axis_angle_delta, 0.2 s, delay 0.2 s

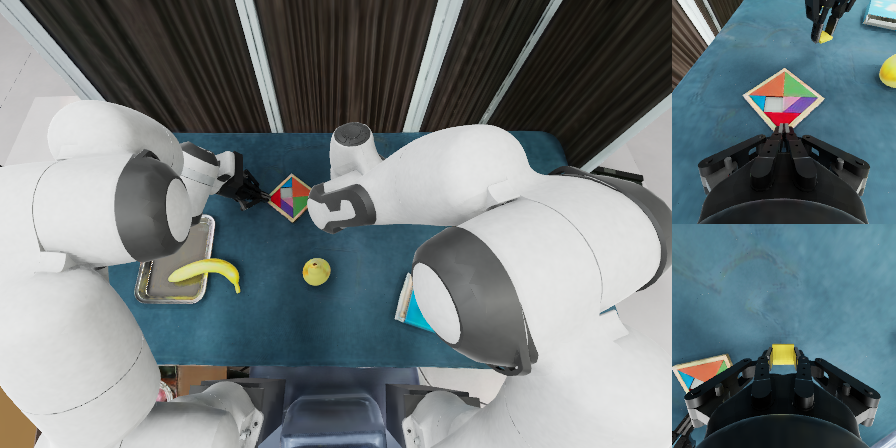R 509 -23 52, -1 0 -100, -77 -63 1, 31. L 561 224 30, 10 -62 -78, -99 -16 0, 1. Camera 104 -11 869, 41 2 -91, 4 -100 -1

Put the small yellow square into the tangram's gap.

right position: 2.5 6.2 0.4; rotation: 0.01 -0.03 -1.00 10.8; gripper: 0.0
left position: -0.1 0.2 -1.0; rotation: 0.88 0.46 0.05 0.8; gripper: 0.0
